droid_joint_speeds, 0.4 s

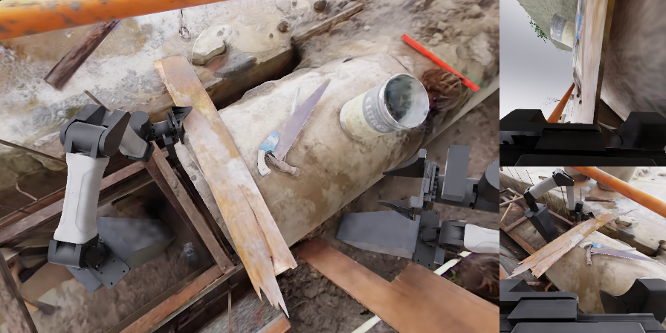R joints 0 73 72 -42 0 -1, 137 -213 409, 30 68 -67, 92 -39 1, 73. L joints 32 160 68 82 57 87, 479 291 96, 34 -94 -10, -24 2 -97, 54. Camera 73 182 884, 24 -14 -96, -4 -99 13

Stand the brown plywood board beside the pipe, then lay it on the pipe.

[0.00, 0.00, 0.00, 0.00, 0.00, 0.00, 0.02, 0.00, 0.00, 0.00, 0.01, 0.00, -0.01, 0.33]
